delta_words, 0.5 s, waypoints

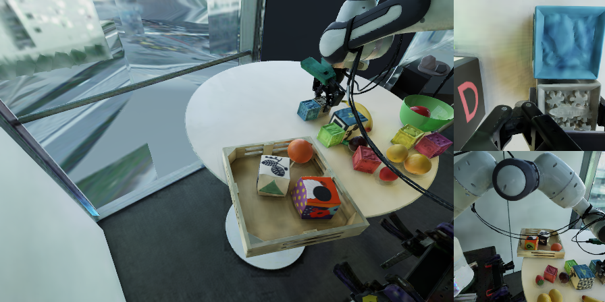R 364 486 706, 0 100 0, -34 0 94, 56. Camera 518, 0 72 69, 100 0 0

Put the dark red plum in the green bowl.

R right 1 up 54 near 5 tipaway 0 open 31
